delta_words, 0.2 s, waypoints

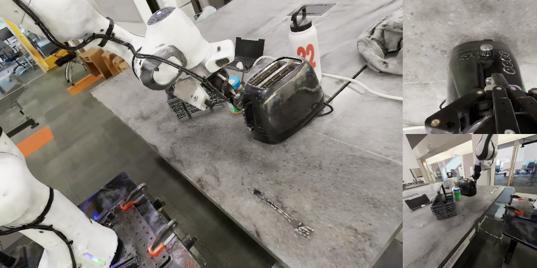R -55 447 661, 25 95 18, -57 0 82, 1. Camera 610, -23 59 77, 93 36 0

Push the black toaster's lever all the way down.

R right 5 down 36 away 2 tipaway 0 close 1
